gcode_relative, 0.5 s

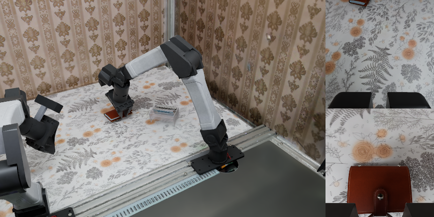R 381 -100 28, 49 -3 -87, 12 -99 10, 18. L 191 217 109, 29 -57 -77, -89 -46 1, 0. Camera -630 252 762, 74 -39 -55, -47 -88 0

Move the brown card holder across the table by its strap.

T1 G91 G1 X-20.8 Y22.3 Z-0.9 A-0.2 B-0.5 C-6.5 S3.8
